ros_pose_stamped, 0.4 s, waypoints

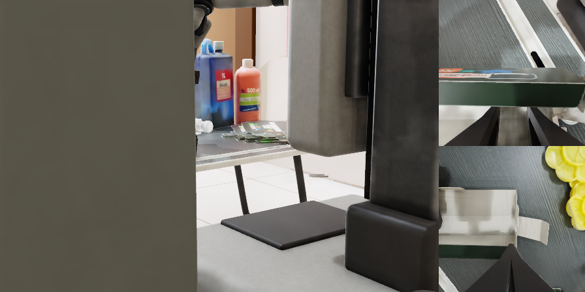R 542 -46 84, 9 15 -98, 93 -36 3, 0. L 439 7 15, -24 -62 -74, -92 38 -2, 25. Camera -611 626 247, 81 -56 -18, -57 -82 0
right_pose: {position: {x: 0.5423, y: -0.0456, z: 0.0839}, orientation: {x: -0.821, y: -0.564, z: -0.079, w: 0.038}}
right_gripper: {position: 0.0000}
left_pose: {position: {x: 0.4386, y: 0.0072, z: 0.0151}, orientation: {x: 0.515, y: -0.779, z: 0.208, w: 0.291}}
left_gripper: {position: 0.0255}

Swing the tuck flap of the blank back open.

right_pose: {position: {x: 0.5569, y: -0.0257, z: 0.0711}, orientation: {x: -0.827, y: -0.560, z: -0.041, w: -0.009}}
right_gripper: {position: 0.0240}
left_pose: {position: {x: 0.4334, y: 0.0083, z: 0.0092}, orientation: {x: 0.521, y: -0.777, z: 0.198, w: 0.293}}
left_gripper: {position: 0.0256}
